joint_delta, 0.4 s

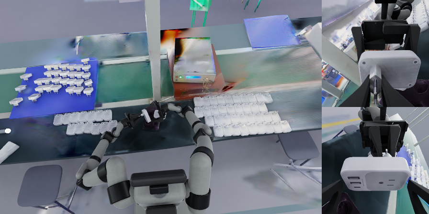R joints -42 14 -42 -44 14 -65 -66, 491 39 189, -17 95 -27, 67 31 67, 89. L joints -7 47 -22 -99 4 -42 -28, 486 90 199, 43 -90 1, -66 -32 -68, 14. Camera -138 -11 1255, 54 -2 -84, -7 -100 -2

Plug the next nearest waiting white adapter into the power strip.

R498499485488480509532501 L500500500500500500500486
